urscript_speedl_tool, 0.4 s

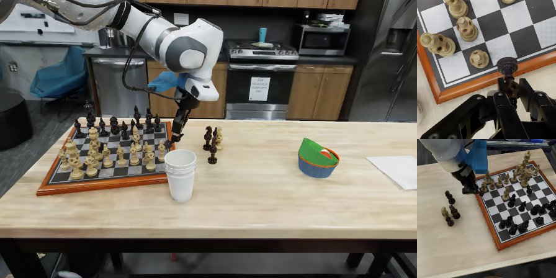R -91 394 708, -30 95 2, 15 3 99, 22. Camera 481, 1 49 87, 100 -3 0

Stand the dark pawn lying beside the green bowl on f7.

speedl(in_tool([0.094, 0.067, 0.016, 0.08, -0.41, -0.54]), a=5)
rq_move(254)
